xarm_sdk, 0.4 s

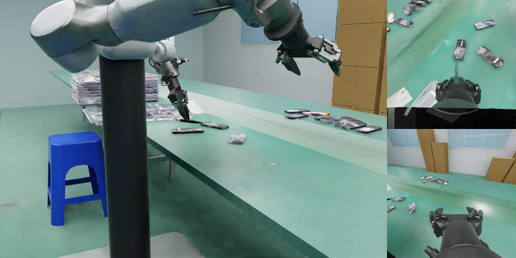R 297 -463 240, 77 29 -57, 37 -93 2, 89. L 309 262 16, 24 -36 -90, -84 -55 0, 18. Camera -288 -1091 300, 41 89 -22, 91 -42 0
right.set_servo_cartesian([297.3, -462.8, 239.9, 177.6, -54.9, 23.6])
right.set_gripper_position(850)
left.set_servo_cartesian([309.2, 262.5, 16.4, -180.0, -25.6, -56.9])
left.set_gripper_position(167)

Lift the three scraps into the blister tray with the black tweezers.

left.set_servo_cartesian([310.3, 261.5, 9.6, -179.9, -25.8, -56.9])
left.set_gripper_position(165)
